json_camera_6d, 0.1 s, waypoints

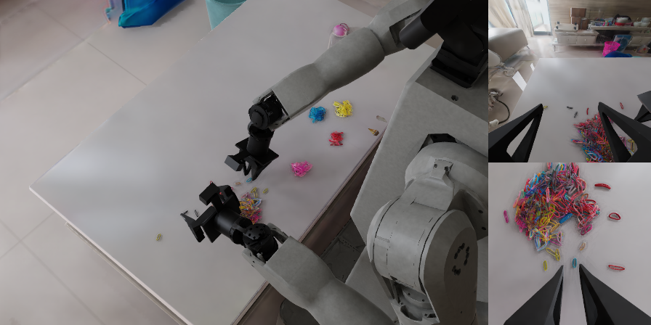R 19 33 1355, -17 75 64, -72 -54 44, 24. L -111 99 1170, -69 -35 63, 66 -65 37, 89. Camera 1209, 0 -52 -85
{"right": {"position": [0.019, 0.033, 1.355], "rotation": [-0.674, 0.380, -0.634, -0.718, -0.539, 0.440], "gripper": 0.024}, "left": {"position": [-0.111, 0.099, 1.170], "rotation": [-0.279, -0.678, -0.680, 0.663, -0.649, 0.374], "gripper": 0.089}}

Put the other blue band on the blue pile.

{"right": {"position": [0.018, 0.034, 1.356], "rotation": [-0.672, 0.379, -0.636, -0.718, -0.543, 0.435], "gripper": 0.025}, "left": {"position": [-0.111, 0.098, 1.171], "rotation": [-0.280, -0.678, -0.680, 0.663, -0.649, 0.374], "gripper": 0.089}}
